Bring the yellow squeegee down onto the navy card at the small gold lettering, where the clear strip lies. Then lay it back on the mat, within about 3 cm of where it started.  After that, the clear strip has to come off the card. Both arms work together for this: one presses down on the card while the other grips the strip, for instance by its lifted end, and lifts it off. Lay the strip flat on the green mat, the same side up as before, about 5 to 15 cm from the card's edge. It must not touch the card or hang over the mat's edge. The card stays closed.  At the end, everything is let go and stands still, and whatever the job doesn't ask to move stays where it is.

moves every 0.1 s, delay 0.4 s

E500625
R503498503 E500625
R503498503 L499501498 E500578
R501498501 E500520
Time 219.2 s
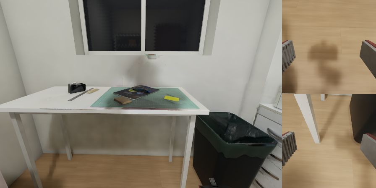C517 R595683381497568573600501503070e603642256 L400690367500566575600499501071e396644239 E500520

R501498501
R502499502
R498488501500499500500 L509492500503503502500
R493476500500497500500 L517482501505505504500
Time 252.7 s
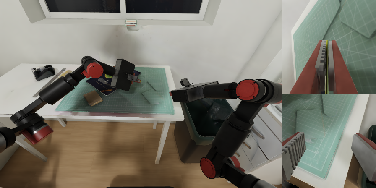C542 R541594355473565571594500535051e560613283 L502605389569561539474571435003e405584311 E500542

L515498492501505498499e506494501
L505499497e502498500
hold
hold
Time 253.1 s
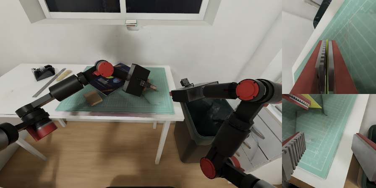C542 R541594355473565571594500535051e560613283 L521606378580555523463576446003e411579313 E500542

hold
hold
L501505500
L501512500
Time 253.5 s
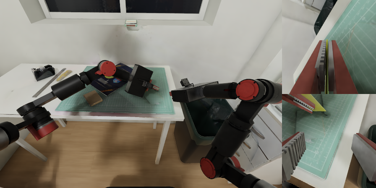C542 R541594355473565571594500535051e560613283 L523606377581554521463576447003e412579313 E500542

L500514500e505517494
L500514501e506519493
L501511500
L501507500
L500505500
L500502500500499499540
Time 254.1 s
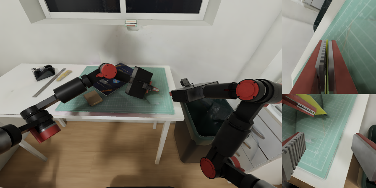C542 R541594355473565571594500535051e560613283 L524610377581554521463577447003e413582312 E500542

L500501500500499499540e500505498
L499501500500500500534
L499500500500500500522
L500499500500500500510
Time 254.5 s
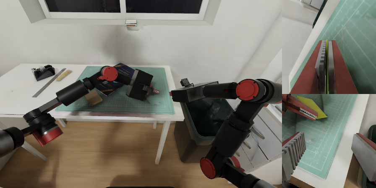C542 R541594355473565571594500535051e560613283 L524613377582554521463577447007e415584311 E500542

hold
hold
hold
L496500496
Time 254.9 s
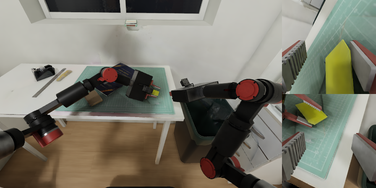C542 R541594355473565571594500535051e560613283 L524613377582553521464577447045e414586310 E500542

L491500492
L489500492
L489501492
L489501491
L488501491e490513494
